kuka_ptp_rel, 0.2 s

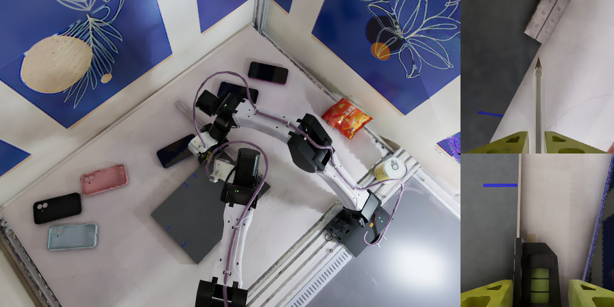R joints 15 144 121 -58 -38 -76, 474 -75 32, -3 63 -78, 100 7 2, 28. L joints -53 126 101 -31 1 -90, 336 -141 82, 31 -45 -84, 53 -65 55, 7. Camera 195 58 999, 22 -20 -96, -66 -75 0

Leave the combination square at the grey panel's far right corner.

R: PTP_REL {A1 -0.08, A2 0.25, A3 0.37, A4 -0.14, A5 -0.22, A6 -0.06}
R: GRIP(0.0)
L: PTP_REL {A1 -0.03, A2 0.04, A3 0.17, A4 -0.06, A5 -0.01, A6 -0.01}
L: GRIP(0.0)
